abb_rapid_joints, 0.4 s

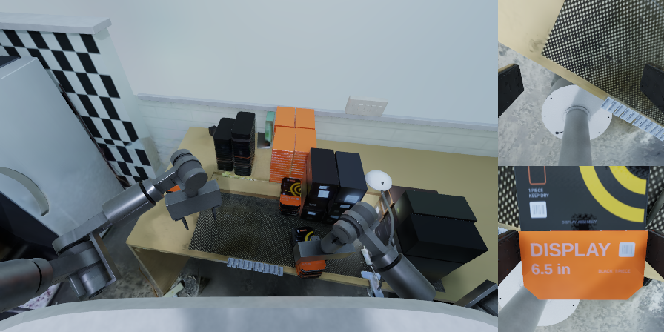R joints 125 -76 -129 -89 27 98 32, 397 -220 72, 18 3 -98, 10 -99 -2, 93. L joints -122 -93 145 -82 -24 103 -79, 503 176 156, 1 0 -100, 38 -93 0, 94. Torso joints 371. Base. Camera 61 1 911, 69 0 -73, 0 -100 0
T_ROB_R: MoveAbsJ [124.7,-76.2,-128.8,-89.0,27.2,98.4,32.5], vmax, fine, tool0;
T_ROB_R: g_MoveTo 93.2;
T_ROB_L: MoveAbsJ [-121.9,-93.4,144.8,-82.2,-24.2,102.9,-79.2], vmax, fine, tool0;
T_ROB_L: g_MoveTo 94.0;
Set_torso [371.0];
Set_base [0.0,0.0,0.0];

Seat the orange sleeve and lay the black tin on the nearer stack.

T_ROB_R: MoveAbsJ [125.8,-76.2,-127.8,-92.1,27.7,102.8,32.8], vmax, fine, tool0;
T_ROB_R: g_MoveTo 94.0;
